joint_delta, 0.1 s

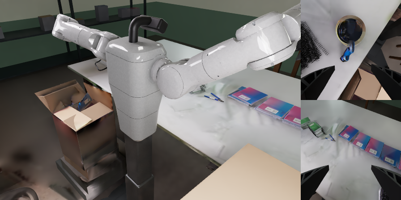R joints 88 -37 -85 -86 88 47 50, 459 -369 449, 50 31 -81, 52 -85 0, 89. L joints 33 22 -4 -105 -30 16 -54, 225 490 102, 12 -17 -98, -83 -56 -1, 90. Camera -534 -645 779, 58 63 -52, 74 -68 0

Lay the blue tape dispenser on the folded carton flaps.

R500500500500500500500501 L526425452531520479475500
